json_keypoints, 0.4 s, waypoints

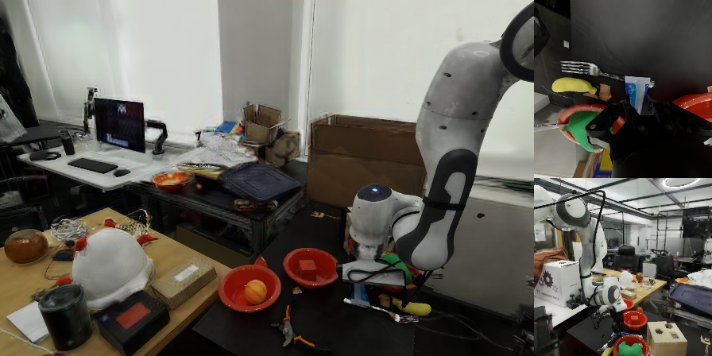R 538 -15 28, 7 -18 -98, 81 59 -5, 36. Camera 273 594 611, 68 -63 -37, -67 -74 1
{"arm": {"points": [530.4, 5.6, 146.2, 515.8, -31.9, 29.7, 561.2, 1.1, 26.9]}}

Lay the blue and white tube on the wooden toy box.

{"arm": {"points": [534.5, 8.6, 198.2, 535.2, -18.9, 81.0, 551.3, -7.0, 80.0]}}
